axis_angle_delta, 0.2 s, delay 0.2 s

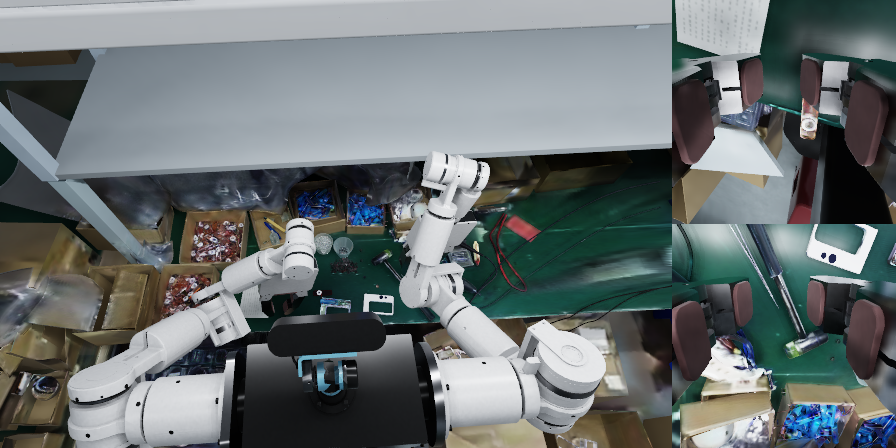R 413 -268 138, -2 18 -98, -10 98 18, 57. L 335 171 41, -10 25 -96, 13 -96 -27, 40. Camera -101 -11 1277, 52 -2 -86, -6 -100 -2

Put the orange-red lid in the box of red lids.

right position: 0.0 0.0 0.0
left position: -1.2 -0.7 -0.9; rotation: -0.67 0.66 -0.34 4.5; gripper: 4.0
